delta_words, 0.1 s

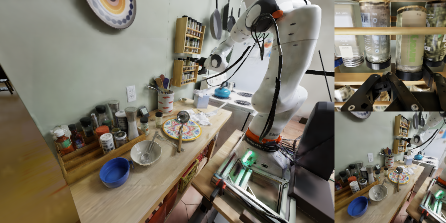R 209 16 1145, -76 -16 63, -64 -1 -77, 50. Camera 457, 2 45 89, 100 -5 0

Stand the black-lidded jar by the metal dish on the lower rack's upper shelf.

R left 1 down 2 away 4 tipaway 1 cw 1 tipright 1 close 40
